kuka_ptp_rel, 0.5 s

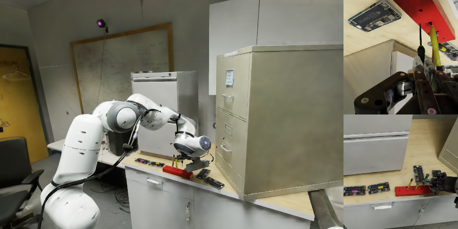R joints -2 22 -13 -110 74 125 -121, 689 -10 118, 44 66 -61, -83 55 -1, 11. Camera -193 -564 669, 80 56 -23, 57 -82 -4

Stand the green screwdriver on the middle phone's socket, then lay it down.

PTP_REL {A1 5.01, A2 9.81, A3 0.24, A4 15.63, A5 -0.57, A6 12.50, A7 19.03}
GRIP(0.0)
